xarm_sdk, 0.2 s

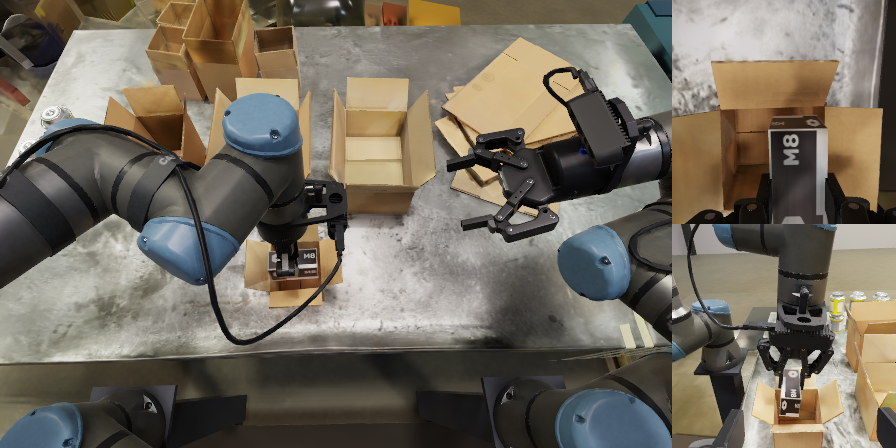R 301 -173 348, -5 94 -34, 100 5 0, 87. L 276 62 177, -12 -1 -99, -99 -5 12, 37. Camera 72 -7 749, 43 -2 -90, -2 -100 1
right.set_servo_cartesian([300.6, -172.7, 348.1, -179.3, -70.0, 92.2])
right.set_gripper_position(844)
left.set_servo_cartesian([275.6, 62.1, 176.8, 173.2, -0.2, -87.3])
left.set_gripper_position(356)

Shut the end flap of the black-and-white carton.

right.set_servo_cartesian([300.5, -172.6, 347.9, -179.1, -69.9, 92.1])
right.set_gripper_position(850)
left.set_servo_cartesian([276.0, 62.8, 166.7, 172.0, 0.0, -87.3])
left.set_gripper_position(227)
